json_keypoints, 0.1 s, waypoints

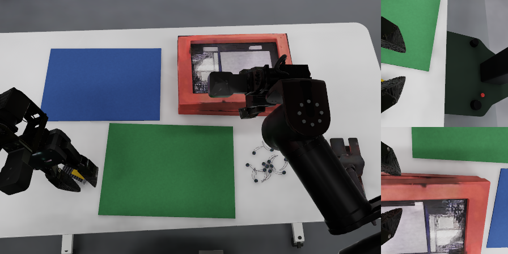R 575 -150 77, 34 15 -93, 94 3 35, 55. L 347 222 70, -33 -38 -87, -17 93 -34, 41. Camera 161 -5 859, 39 -2 -92, -1 -100 2
{"right": {"points": [534.1, -168.0, 188.9, 539.6, -150.9, 64.5, 610.0, -149.0, 90.5]}, "left": {"points": [387.0, 267.5, 173.4, 342.2, 250.3, 59.3, 352.2, 194.3, 79.8]}}

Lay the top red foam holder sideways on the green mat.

{"right": {"points": [533.2, -166.3, 182.8, 557.1, -148.9, 65.3, 589.8, -148.0, 77.2]}, "left": {"points": [385.7, 269.0, 172.8, 341.5, 250.6, 58.7, 352.1, 195.0, 79.5]}}
